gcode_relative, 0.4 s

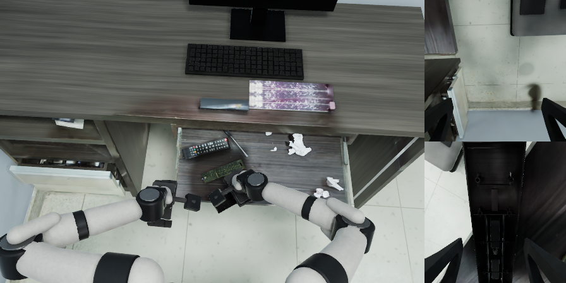R 410 -55 29, 0 0 -100, 84 55 -1, 62. L 303 171 156, 0 -1 -100, -100 3 0, 89. Camera -38 22 1282, 46 2 -89, 6 -100 1

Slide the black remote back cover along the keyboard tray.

T1 G91 G1 X0.1 Y0.2 Z-7.1 A0.0 B0.0 C0.2 S64.0
